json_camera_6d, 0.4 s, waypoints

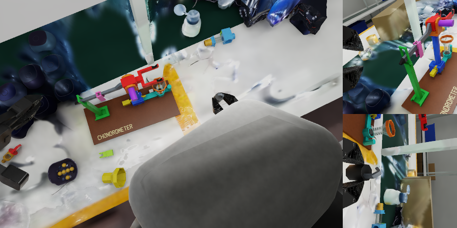R 162 -57 789, -55 -73 40, 83 -54 16, 28. L -368 -35 622, 33 -60 73, -51 54 67, 26. Camera 873, 0 -20 -98
{"right": {"position": [0.162, -0.057, 0.789], "rotation": [-0.097, -0.417, -0.904, 0.829, -0.537, 0.159], "gripper": 0.028}, "left": {"position": [-0.368, -0.035, 0.622], "rotation": [0.797, 0.591, 0.129, -0.510, 0.541, 0.669], "gripper": 0.026}}

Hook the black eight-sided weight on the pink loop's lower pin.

{"right": {"position": [0.011, -0.037, 0.763], "rotation": [-0.112, -0.374, -0.921, 0.642, -0.734, 0.220], "gripper": 0.000}, "left": {"position": [-0.368, -0.035, 0.622], "rotation": [0.796, 0.591, 0.130, -0.511, 0.541, 0.668], "gripper": 0.027}}
